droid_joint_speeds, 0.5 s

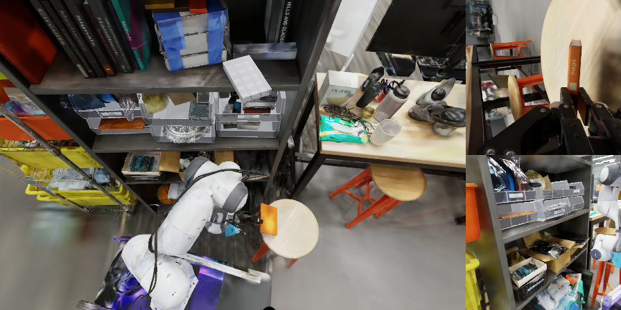R joints -26 54 8 -133 -120 104 94, 348 -311 -221, 11 -92 -37, -4 37 -93, 13. Camera 13 -248 1055, 48 12 -87, 25 -97 0

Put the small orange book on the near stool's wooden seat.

[0.17, 0.54, 0.00, 0.40, 0.15, -0.50, 0.12, 1.00]
